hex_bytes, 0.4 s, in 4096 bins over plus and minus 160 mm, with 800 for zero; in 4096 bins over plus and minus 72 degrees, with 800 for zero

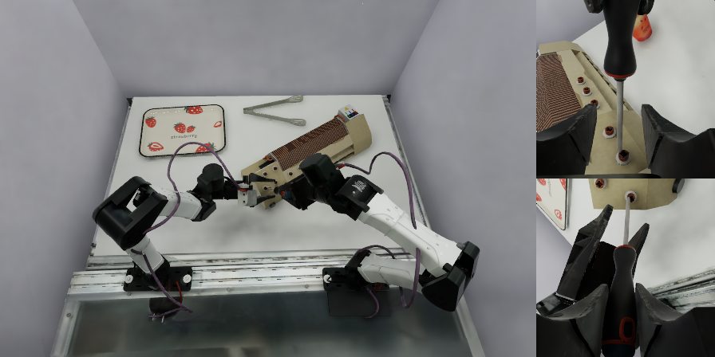R 68 740 389, -38 76 53, 42 65 -63, 26. L 33 813 435, 100 5 5, 2 52 -86, 40. Camera 958, 2 86 50, 100 -3 0

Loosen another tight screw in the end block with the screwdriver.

7FF7FD801800800800FFF7FF7FE8008008008008B9
